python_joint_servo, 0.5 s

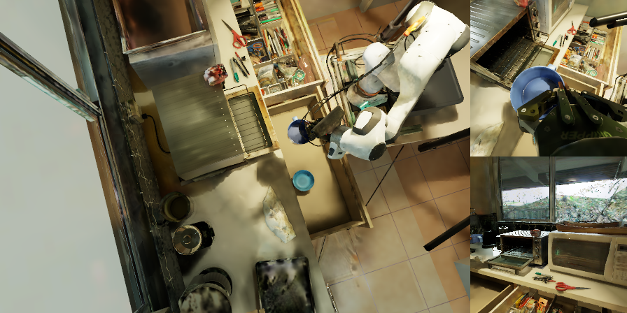R joints 27 -15 19 -126 -41 100 -65, 426 201 520, 40 -58 -71, -85 -53 -5, 6. Camera 796 507 1773, -3 -18 -98, -98 19 0
arm.servo_j([0.474, -0.257, 0.324, -2.192, -0.708, 1.738, -1.134])
arm.gripper.move(0.006)

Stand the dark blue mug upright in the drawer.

arm.servo_j([0.503, -0.238, 0.387, -2.293, -0.673, 1.743, -0.925])
arm.gripper.move(0.000)
